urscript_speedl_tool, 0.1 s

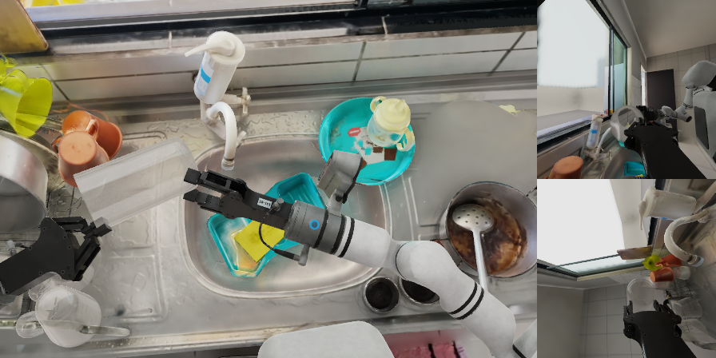R -102 619 211, -95 -14 28, -17 98 -10, 55. L -214 596 149, 86 -10 50, 50 0 -87, 5. Camera 928, 0 94 34, 100 0 0

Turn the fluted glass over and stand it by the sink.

speedl(in_tool([0.000, 0.000, 0.000, 0.00, 0.00, 0.00]), a=5) # right
rq_move(66) # right
speedl(in_tool([0.000, 0.000, 0.000, 0.00, 0.00, 0.00]), a=5) # left
rq_move(255) # left
